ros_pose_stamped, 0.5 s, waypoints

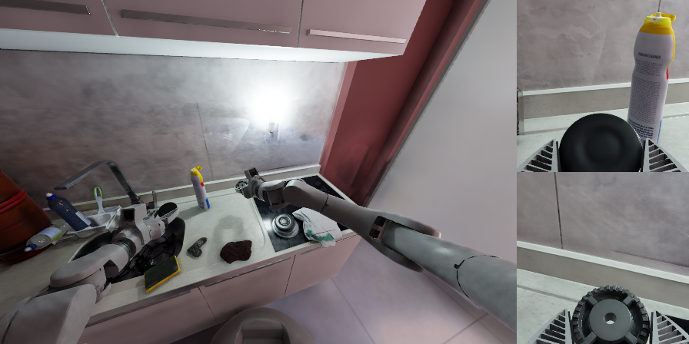R 675 106 169, 75 42 -50, 52 -85 6, 72. L 484 415 180, 91 11 -41, 12 -99 0, 75. Base. Camera 54 26 660, 84 -1 -54, 0 -100 0
right_pose: {position: {x: 0.6751, y: 0.1062, z: 0.1689}, orientation: {x: -0.831, y: -0.247, z: -0.485, w: 0.110}}
right_gripper: {position: 0.0720}
left_pose: {position: {x: 0.4842, y: 0.4154, z: 0.1801}, orientation: {x: -0.837, y: -0.053, z: -0.543, w: 0.033}}
left_gripper: {position: 0.0752}
base: {forward: 0.0000, left: 0.0000, turn_left: 0.000}

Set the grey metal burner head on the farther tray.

right_pose: {position: {x: 0.7332, y: -0.0383, z: 0.1021}, orientation: {x: -0.892, y: -0.155, z: -0.419, w: 0.064}}
right_gripper: {position: 0.0617}
left_pose: {position: {x: 0.4842, y: 0.4155, z: 0.1799}, orientation: {x: -0.838, y: -0.053, z: -0.542, w: 0.033}}
left_gripper: {position: 0.0647}
base: {forward: 0.0002, left: 0.0003, turn_left: 0.000}
